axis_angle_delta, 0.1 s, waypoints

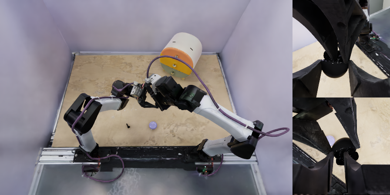R 206 -54 247, 48 40 -78, 69 -72 5, 19. L 219 -48 235, -41 -91 10, -89 37 -26, 49. Camera -156 15 951, 49 -1 -87, 0 -100 1

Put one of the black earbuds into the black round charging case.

right position: -7.3 1.2 0.2; rotation: 0.78 -0.60 -0.15 7.5; gripper: 2.8
left position: 0.0 0.1 -0.3; rotation: 0.85 0.39 0.35 1.2; gripper: 0.6
